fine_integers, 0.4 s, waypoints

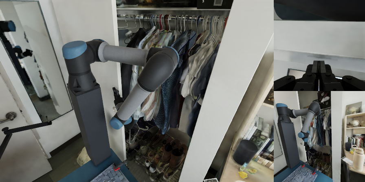R 265 104 433, 29 89 35, 11 33 -94, 1. Camera -233 -721 996, 57 64 -52, 75 -67 0
26463,10417,43305,-12051,1877,-2746,110

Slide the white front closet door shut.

27333,6281,43122,-12163,2030,-2969,43
